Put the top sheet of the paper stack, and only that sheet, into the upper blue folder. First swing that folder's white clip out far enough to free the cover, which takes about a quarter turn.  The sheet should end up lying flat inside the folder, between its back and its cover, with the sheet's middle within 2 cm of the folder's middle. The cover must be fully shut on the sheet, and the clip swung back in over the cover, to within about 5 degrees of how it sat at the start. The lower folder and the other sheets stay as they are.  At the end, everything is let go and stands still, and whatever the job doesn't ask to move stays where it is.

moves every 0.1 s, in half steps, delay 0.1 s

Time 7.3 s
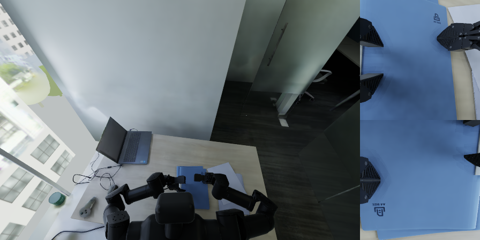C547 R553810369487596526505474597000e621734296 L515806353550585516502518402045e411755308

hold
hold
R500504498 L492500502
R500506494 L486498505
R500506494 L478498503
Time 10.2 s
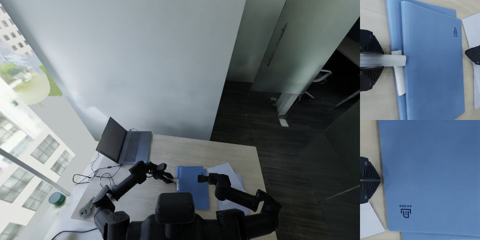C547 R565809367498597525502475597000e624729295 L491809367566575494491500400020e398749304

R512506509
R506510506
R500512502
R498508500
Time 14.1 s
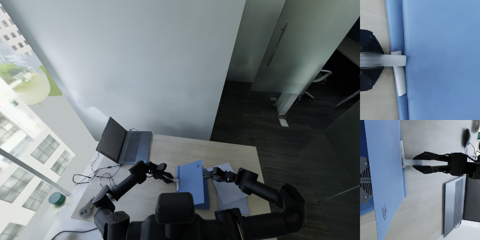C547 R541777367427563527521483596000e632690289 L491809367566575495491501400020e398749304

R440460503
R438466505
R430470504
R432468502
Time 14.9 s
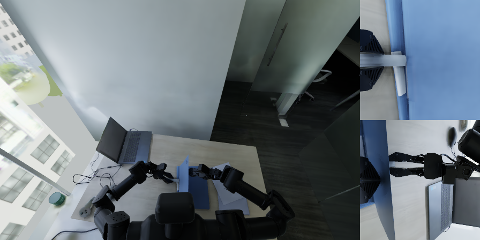C547 R517769367427563527522483596000e628721291 L491809367566575495491501400020e398749304

R454492501
R458494500
R468496500
R474498501
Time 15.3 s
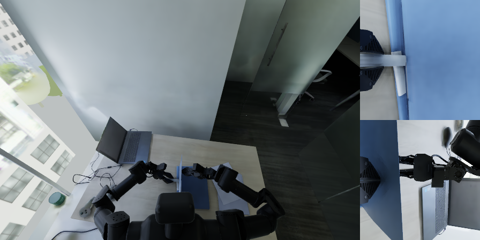C547 R509768368426562527521483596000e623730296 L491809367566575495491501400020e398749304

R480500499
R482500499
R484500499
R482500499
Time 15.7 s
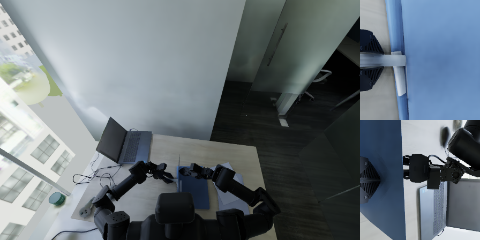C547 R505768368426562527521483596000e620733299 L491809367566575495491501400020e398749304

R482502501
R488500499
R496500500
hold
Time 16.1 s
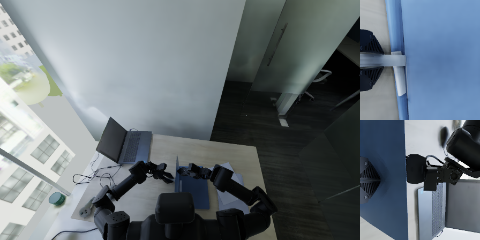C547 R503768368426562527521483596000e619735300 L491809367566575495491501400020e398749304

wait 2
R528502500
R558504499
R576508500
R566512500505490490514
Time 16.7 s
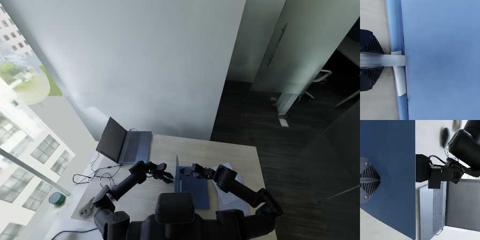C547 R509767368426561527521482596000e623730296 L491809367566575495491501400020e398749304

R558514499511480483506
R548510503515474481500
R542510502515472481500
R538510504515472481500
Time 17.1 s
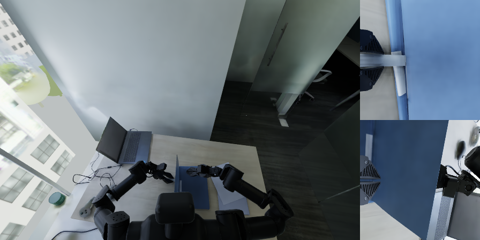C547 R520769367429567521503473596003e628720292 L491809367566575495491501400020e398749304

R538508502517472481500
R538508502517472483505
R538510502515474481505
R538510504515474481505
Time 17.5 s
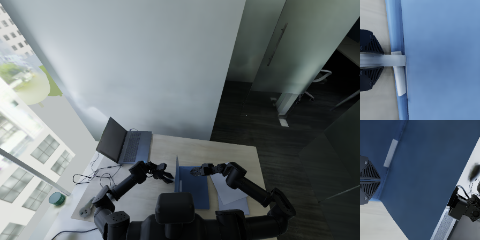C547 R527771367435574515479463590003e629716292 L491809367566575495491501400020e398749304

R536506504517472481500
R540506504517472481505
R538506504515472483500
R538508504515472481500
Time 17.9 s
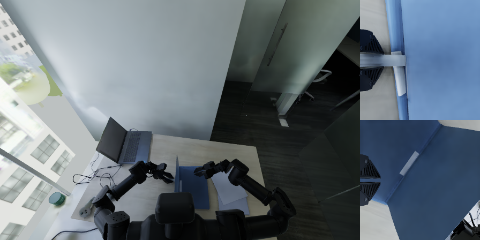C547 R535772368443581512455457578007e629715293 L491809367566575495491501400020e398749304

R536506504517472481500
R534504504517472483500
R536506504517472483500
R536506504515472483500
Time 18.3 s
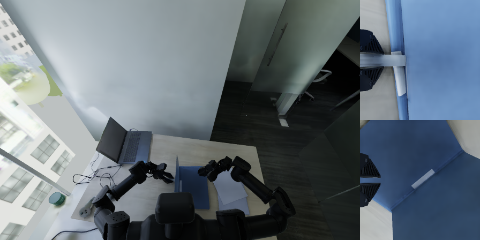C547 R542774368452587511434456561009e629715294 L491809367566575495491501400020e398749304

R536506504515472481500
R534506506517472481505
R534506504517472483505
R536506504517472483506
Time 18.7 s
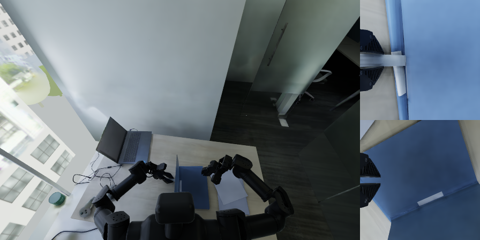C547 R550775368462592512418460540011e628716296 L491809367566575495491501400020e398749304

R536506504517472481500
R534504504515472481500
R534504504515470481500
R536504504517472483500
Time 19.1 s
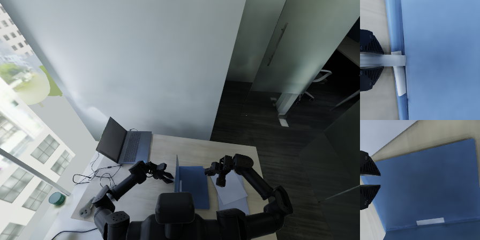C547 R557777369472595516407469517015e628717297 L491809367566575495491501400020e398749304

R536506504517472483500
R538504504517472481505
R534502506517472481505
R534502504517472481505
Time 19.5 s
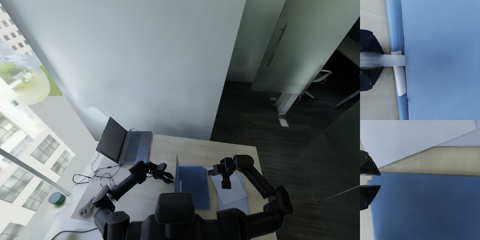C547 R565778369481595523402482494017e627716298 L491809367566575495491501400020e398749304

R534502504517470483500
R532512502515472483500
R528524502515472483500
R516544499509484490500
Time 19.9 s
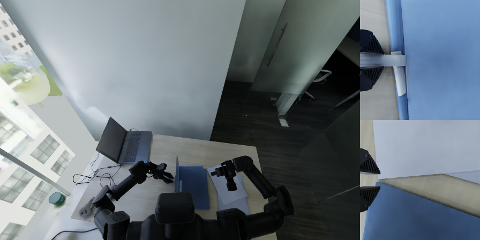C547 R571781370488594531404496472020e628716297 L491809367566575495491501400020e398749304

R506554496
R502548494
R500538496
R500532500e500502498
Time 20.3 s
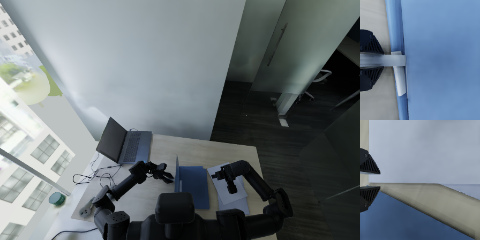C547 R573790370489594533405500468021e628719295 L491809367566575495491501400020e398749304

R498530498e502498498
R502524496
R500520496
R500518498
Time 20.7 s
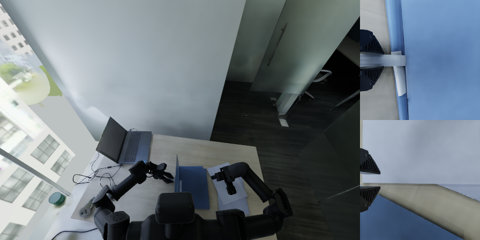C547 R573795370489594533405500468021e627720295 L491809367566575495491501400020e398749304

R498518498
R500518498
R500518498
R500512498
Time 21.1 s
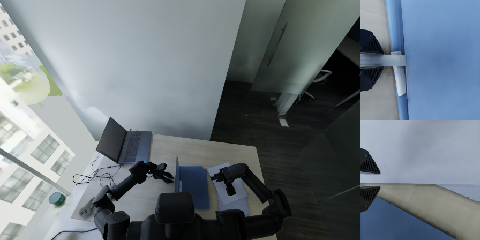C547 R573798370489594533405500468021e627721295 L491809367566575495491501400020e398749304

R500506498
hold
hold
hold
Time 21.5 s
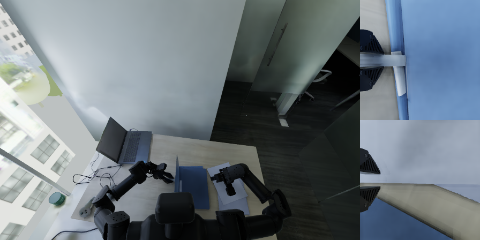C547 R573799370489594533405500468021e627722294 L491809367566575495491501400020e398749304

hold
R498516500
R498532500
R494542496
R494544494
R496532494
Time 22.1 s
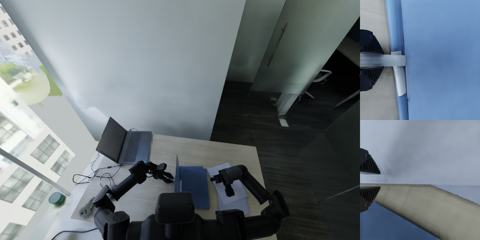C547 R573805371489594533405500468021e626725294 L491809367566575495491501400020e398749304

R498522496
R500510500500500500479
R498504498500500500479
R498502498500500500486
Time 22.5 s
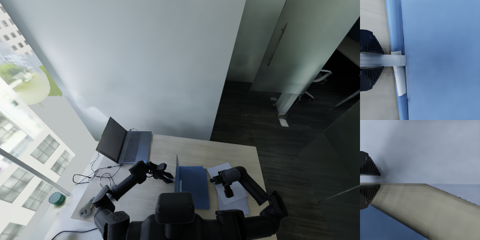C547 R573809370489594533405500468012e625726294 L491809367566575495491501400020e398749304

R500500498500500500492
R500500500500500500492
R500500500500500500492
R494480498
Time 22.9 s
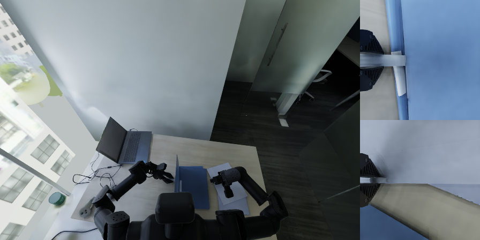C547 R572809370489594533405500468009e625726294 L491809367566575495491501400020e398749304

R488460495
R488448499
R488448499
R494468502
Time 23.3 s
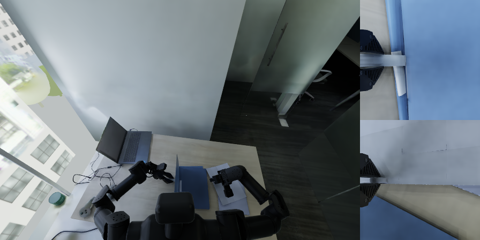C547 R570802369488594532405499468009e626724294 L491809367566575495491501400020e398749304

R500488502
hold
hold
hold
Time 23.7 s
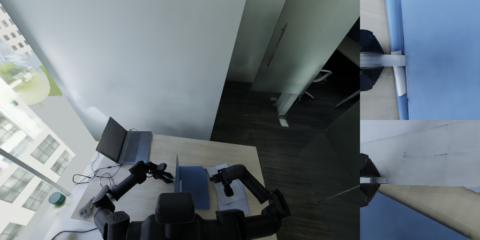C547 R570799369489594533405500468009e626723295 L491809367566575495491501400020e398749304

hold
R470494496498514504492
R442490493497528510492
R423494488497530516492
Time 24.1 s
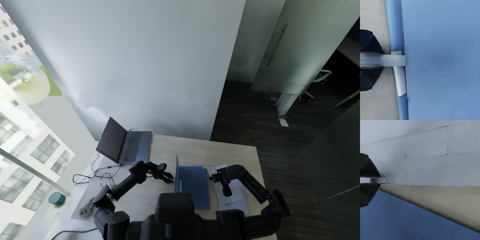C547 R567798369490594534403498476009e626724295 L491809367566575495491501400020e398749304

R427496486497532514492
R423498486497528516492
R419502486497524516492
R447504489497514510492
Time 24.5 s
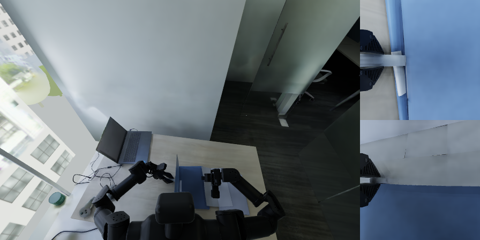C547 R552796368488593535401488498009e623731294 L491809367566575495491501400020e398749304

R442506491497504514492
R434506498499502518492
R438508497499500516492
R440510499499500516492
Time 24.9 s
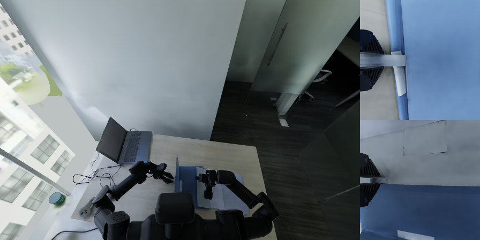C547 R540797367480591535402478502009e619738294 L491809367566575495491501400020e398749304

R432512502499500518492
R434512500499500516492
R434512500501500516492
R428512500501500518492
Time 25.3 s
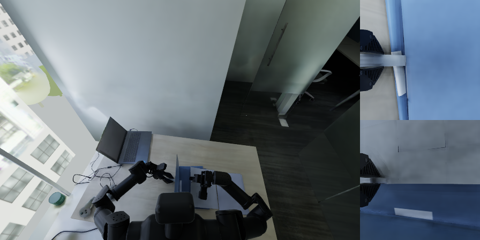C547 R527799367470588535406467501009e613745295 L491809367566575495491501400020e398749304

R434514496499500516492
R444518497497500510492
R446522499498500506492
R450524499
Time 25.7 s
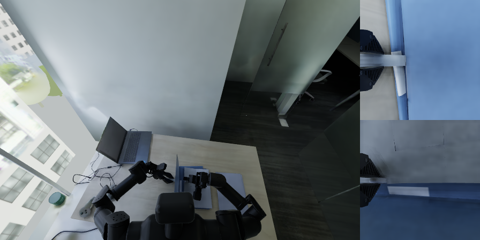C547 R515801367462585535409459501009e607751295 L491809367566575495491501400020e398749304

R456526500
R474516499500500500514
R490506499500500500510
R500502502500502500507
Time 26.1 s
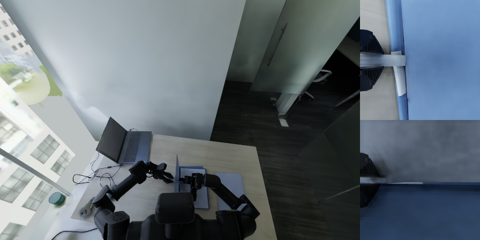C547 R508805367461585535409458501013e602755296 L491809367566575495491501400020e398749304

hold
Re506494504
Re506494504
hold
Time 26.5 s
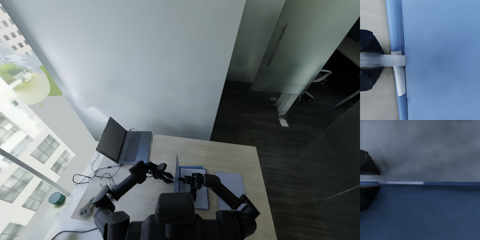C547 R508805367461585535409458502017e603755296 L491809367566575495491501400020e398749304

R509478490
R517456483
R521430483502500500505
R515418483502500500505
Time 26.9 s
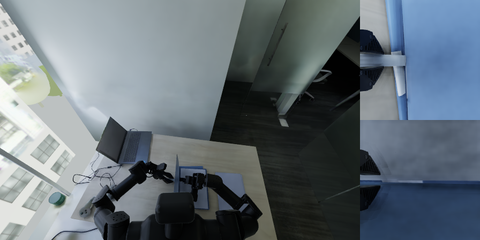C547 R510799365461585535409458502018e605752296 L491809367566575495491501400020e398749304

R511404485502500500509
R509398486502500500507
R507394488502500500511
R507396488502500500508
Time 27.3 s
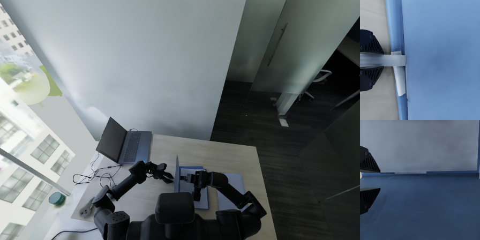C547 R512780360461586534409458502027e609748299 L491809367566575495491501400020e398749304

R507394488502502502511
R507394486502502500508e526442539
R507394486504500500511e530428546
R511396489504500498508
